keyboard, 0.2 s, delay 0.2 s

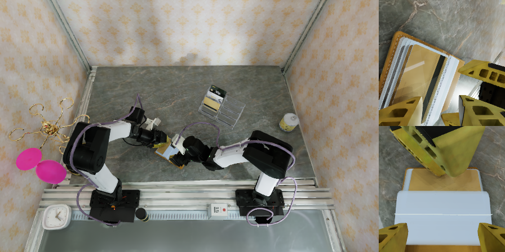R -44 930 396, -65 64 41, 53 -1 85, 60. L -90 915 428, 78 62 -2, 62 -78 0, 28. Camera 960, 2 87 49, 100 -2 0

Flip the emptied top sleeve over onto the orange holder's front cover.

R> x1
